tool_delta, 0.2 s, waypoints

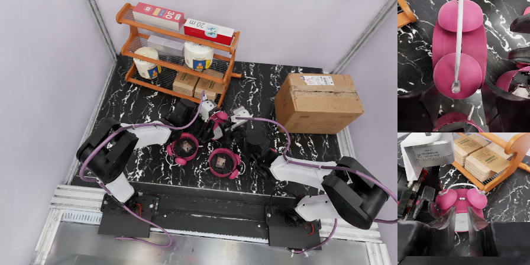R 104 727 413, -49 15 86, 87 -4 50, 16. L 52 808 425, 75 56 36, 54 -19 -82, 57. Camera 882, 1 89 45, 100 -1 0

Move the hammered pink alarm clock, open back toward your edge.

R500500496500500501501 L500500500500500500460
